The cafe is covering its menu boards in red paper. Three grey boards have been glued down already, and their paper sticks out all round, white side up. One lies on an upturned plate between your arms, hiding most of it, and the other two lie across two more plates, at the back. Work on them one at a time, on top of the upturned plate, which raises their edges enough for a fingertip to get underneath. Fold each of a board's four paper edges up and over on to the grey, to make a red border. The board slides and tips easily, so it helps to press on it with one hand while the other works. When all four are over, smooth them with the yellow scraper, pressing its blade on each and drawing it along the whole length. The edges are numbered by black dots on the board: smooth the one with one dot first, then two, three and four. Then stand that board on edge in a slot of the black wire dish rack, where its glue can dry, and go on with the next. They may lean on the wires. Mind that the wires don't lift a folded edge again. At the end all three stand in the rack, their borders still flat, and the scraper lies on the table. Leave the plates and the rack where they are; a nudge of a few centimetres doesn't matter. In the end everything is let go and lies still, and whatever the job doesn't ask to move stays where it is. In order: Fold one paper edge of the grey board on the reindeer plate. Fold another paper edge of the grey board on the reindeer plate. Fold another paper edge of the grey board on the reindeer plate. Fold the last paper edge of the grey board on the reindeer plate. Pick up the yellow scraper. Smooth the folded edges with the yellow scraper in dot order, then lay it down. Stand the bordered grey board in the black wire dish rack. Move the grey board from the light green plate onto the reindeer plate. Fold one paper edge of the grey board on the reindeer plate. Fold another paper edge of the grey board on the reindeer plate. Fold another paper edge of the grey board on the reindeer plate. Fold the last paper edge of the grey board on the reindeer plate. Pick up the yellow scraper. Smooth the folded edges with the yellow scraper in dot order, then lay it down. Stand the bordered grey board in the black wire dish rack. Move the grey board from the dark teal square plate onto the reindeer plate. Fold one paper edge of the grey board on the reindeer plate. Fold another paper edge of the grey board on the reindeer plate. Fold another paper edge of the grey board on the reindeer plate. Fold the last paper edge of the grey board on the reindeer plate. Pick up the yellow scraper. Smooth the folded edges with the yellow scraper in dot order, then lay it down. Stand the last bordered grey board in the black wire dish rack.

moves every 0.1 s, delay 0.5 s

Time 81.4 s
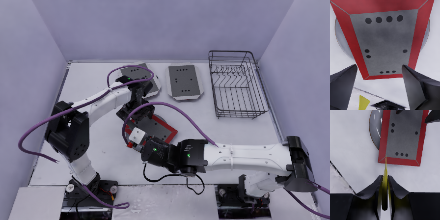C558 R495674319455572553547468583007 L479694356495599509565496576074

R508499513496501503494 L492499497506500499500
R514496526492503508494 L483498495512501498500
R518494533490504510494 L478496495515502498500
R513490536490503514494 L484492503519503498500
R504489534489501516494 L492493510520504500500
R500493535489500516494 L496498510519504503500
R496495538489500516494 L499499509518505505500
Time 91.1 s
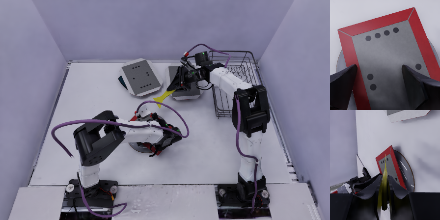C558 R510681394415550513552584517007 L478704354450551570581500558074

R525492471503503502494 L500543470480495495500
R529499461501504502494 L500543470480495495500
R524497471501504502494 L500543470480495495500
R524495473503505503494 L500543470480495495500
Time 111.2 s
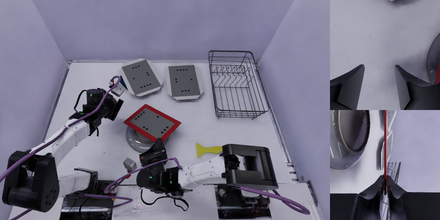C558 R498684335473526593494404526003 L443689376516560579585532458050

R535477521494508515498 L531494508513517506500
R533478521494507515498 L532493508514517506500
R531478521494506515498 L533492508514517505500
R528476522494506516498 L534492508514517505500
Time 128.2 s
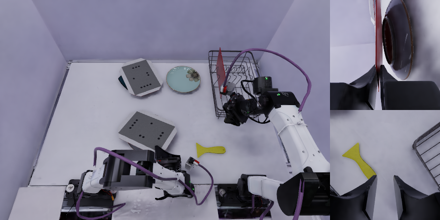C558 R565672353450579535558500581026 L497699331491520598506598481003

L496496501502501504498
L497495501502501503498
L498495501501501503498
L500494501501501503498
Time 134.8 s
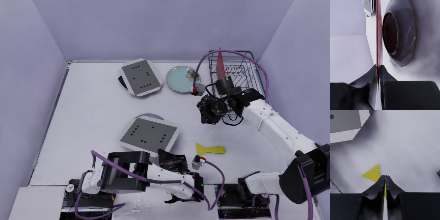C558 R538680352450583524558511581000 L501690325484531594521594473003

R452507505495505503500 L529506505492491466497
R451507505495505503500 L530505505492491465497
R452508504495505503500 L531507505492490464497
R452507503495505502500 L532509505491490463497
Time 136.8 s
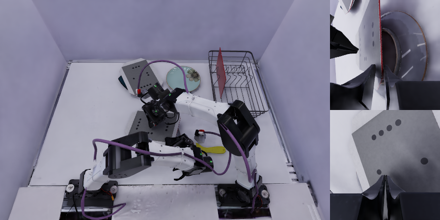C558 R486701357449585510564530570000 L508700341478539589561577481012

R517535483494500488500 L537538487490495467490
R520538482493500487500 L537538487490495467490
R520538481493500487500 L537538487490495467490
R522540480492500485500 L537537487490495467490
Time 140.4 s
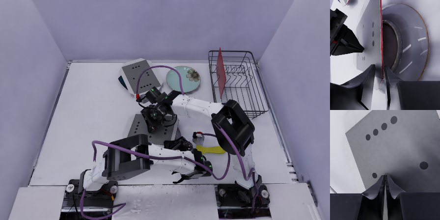C558 R485704353449586504564534569000 L507699337477543588566573482014

R535551485495501480500 L538519497498499475490
R534550484495500480500 L537522497498499475490
R534549484494500481500 L536523497499499475490
R533549484494500481500 L536527497499499475490
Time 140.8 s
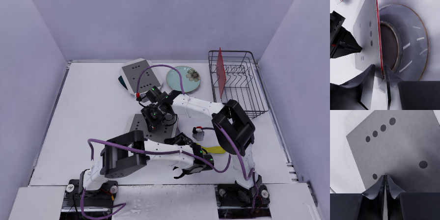C558 R485704354449586505564534569000 L508699339476548585568570479014

R533548483494500481500 L536529496498498474490
R534548482494500481500 L536531496498498474490
R534547482493500481500 L537531495498498473490
R534547481493500481500 L537533495497498473490
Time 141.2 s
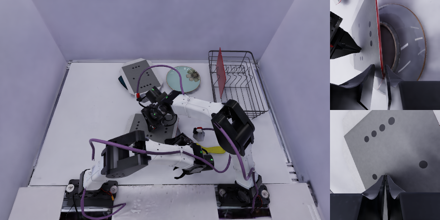C558 R486705354450586506565533569000 L508700339477548585567571479015

R534547480492500481500 L537533494497498472490
R534546479492500481500 L537532494496497472490
R534546478492500481500 L538531493496497471490
R535546478492500481500 L538530493495497471490
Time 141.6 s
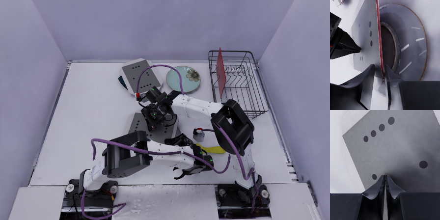C558 R485705355450586507565532569000 L508701340477546586566573479015

R535546478491500481500 L538530492495497470490
R535546477491500481500 L538530492495497470490
R535546477491500481500 L538530492495497470490
R535546477491500481500 L538530492495497470490
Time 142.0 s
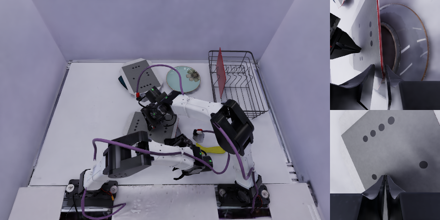C558 R485705356450586508565531569000 L508702340477544587564574480015

R535546477491499481500 L538530492495497470490
R535546477491500481500 L538515492495497470490
R535546477491500481500 L538500492495497470490
R535546477491500481500 L537501493495497470490
R535546477491500481500 L538501492495497470490
R535546477491500481500 L537502493495497471490
R535546477491500481500 L537502492495497471490
R535546477491500481500 L537502493495497471490
R535546477491500481500 L537502493495497471490
R535546477491500481500 L536497491501498466490
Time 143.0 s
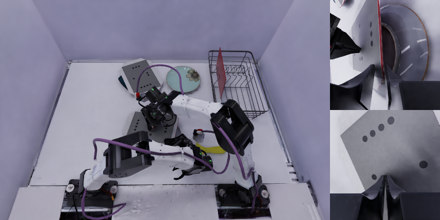C558 R485705356450586509565531569000 L508702340477544587564574480015

R535546477491500481500 L537491489507500462490
R534546477491500481500 L529485488509499464490
R534546477491500481500 L521479487510497468490
R535546479492500481500 L524478490501497474490
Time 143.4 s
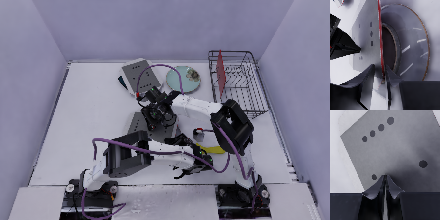C558 R485705356450586509565531569000 L508702341476545586565573480015

R535547481493500481500 L526476495494497479490
R535547483494500481500 L531483499492498481490
R534547484495501481500 L536490502493498482490
R533548484495501481500 L533502501496500483490
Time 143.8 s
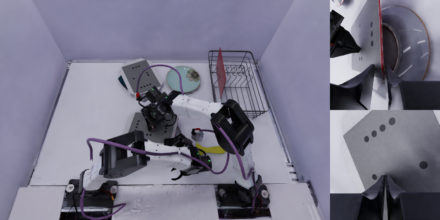C558 R485705355450586507565532569000 L508701339480544588570569482016

R533549483494500481500 L531512498498501484490
R533550483494500481500 L530519497500501484490
R533549483494500481500 L530519497500501484490
R532548483494500481500 L529521498500501483490
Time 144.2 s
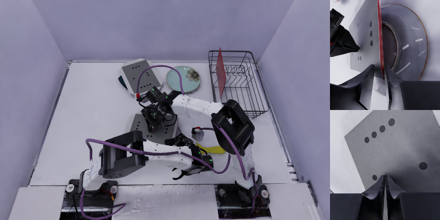C558 R486704354450586506565533569000 L509699339478549584573565481016

R532547482494500481500 L529523498500500482490
R532547482494500481500 L529526497500500482490
R532547482494500482500 L529529497500500482490
R532547482494500482500 L529531497500500482490
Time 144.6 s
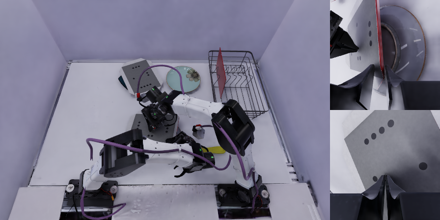C558 R486705355450587506565533569000 L510700339478550584572566480016

R532547481493500482500 L529533497499500482490
R532546479492500482500 L529534496499500481490
R533546478492499482500 L529534495498500481490
R533546478492499482500 L530533495498499480490
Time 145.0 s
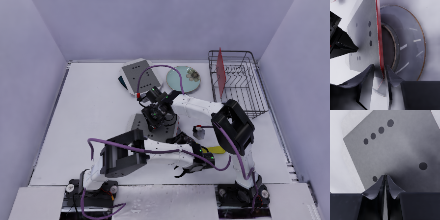C558 R486705355450587507565532569000 L510701340478549584572566480016

R533545477492499482500 L531532494497499479490
R533545477491499482500 L531531494497499479490
R533545477491499482500 L531530493496499479490
R533545476491499482500 L531530493496499479490
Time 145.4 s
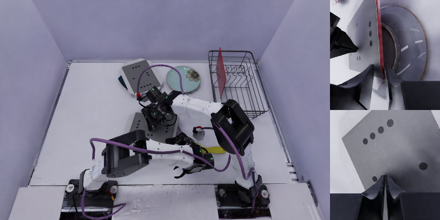C558 R485705356450586508565531569000 L509702340478547586570568481016

R533545476491499482500 L531530493496499479490
R533545476491499482500 L531530493496499479490
R533545476491499482500 L531530493496499479490
R533545476491500482500 L531516493496499479490
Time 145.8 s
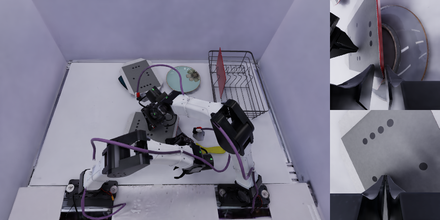C558 R485705356450586509565531569000 L509702340478546586570569481016

R533545476491500482500 L531502493496499479490
R533545476491499482500 L531503493496499479490
R533545476491499482500 L531503493496499479490
R533545477491499482500 L530504493497499479490
R533545477491500482500 L530504493497499479490
R532545477491500482500 L530504494497499479490
R532545477491500482500 L530504494497499479490
R533545477491500482500 L529497493501505477490
R532545477491500482500 L528489491505511474490
R532545477491499482500 L524482491507508475490
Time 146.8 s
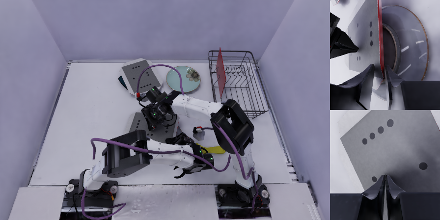C558 R485705356450586509565531569000 L509702340478547585570569481016

R533545477491500482500 L523477492509504478490
R534546479492500481500 L527478497503497483490
R533546480493500481500 L527478500497492485490
R532546481493500481500 L529485502496493486490
R532548481493500481500 L526497504497495489490
R532549481493500482500 L516515503500498493490
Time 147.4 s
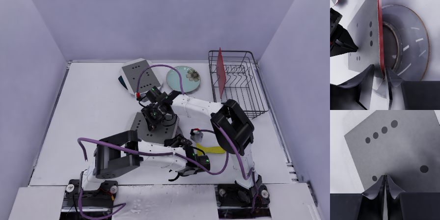C558 R486705355450586507565532569000 L508701338485547587573565477017

R531547482493500482500 L514523502501499494490
R531546482493500483500 L513527502501499493490
R532545481493500482500 L513525501500499491490
R533544480493500482500 L514527501500499490490
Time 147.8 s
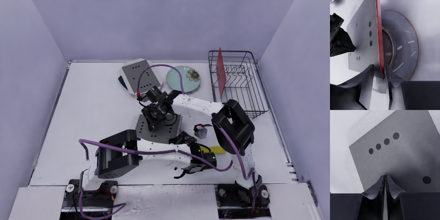C558 R486705355450587507565532569000 L513696338484552584578558478017

R533544479492500482500 L515529501500499490490
R534543479492500482500 L515532500500499490490
R534543479492500481500 L516534500499499489490
R535543478491500481500 L516536499499499489490
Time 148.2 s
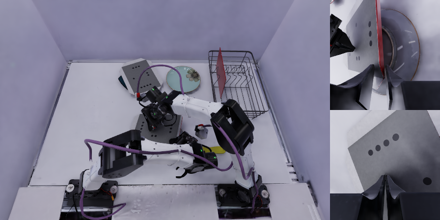C558 R485706356450586508565531569000 L513698339482551584576561479017

R535542477491500481500 L517537499498499488490
R537542476491500480500 L517539498498499488490
R537542475490500480500 L518539498497499487490
R537542474490500480500 L518537497497499487490
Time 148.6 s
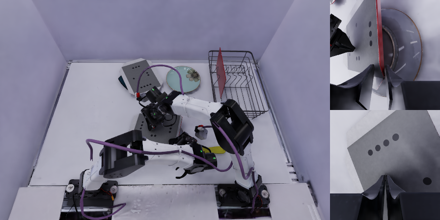C558 R485706357449586509565531569000 L513699339482549585575563480017

R538542474489500480500 L519536497496498486490
R538542473489500480500 L519536496496498486490
R538542473489500480500 L519536497496498486490
R538542472489500480500 L519536496496498486490
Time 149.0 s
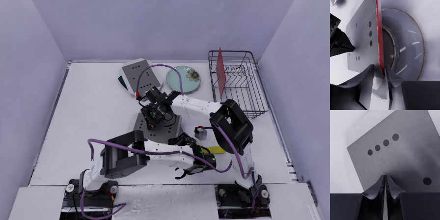C558 R484706357449585510565531570000 L512700340482548586574564480017

R538542472489500480500 L519535496496498486490
R538542472489500480500 L519535496496498486490
R538542473489500480500 L519535496495498486490
R538542473489500480500 L519535496495498485490
R538542473489500480500 L519523496495498485490
R538542472489500480500 L519511495495498485490
R538542472489500480500 L519512495495498485490
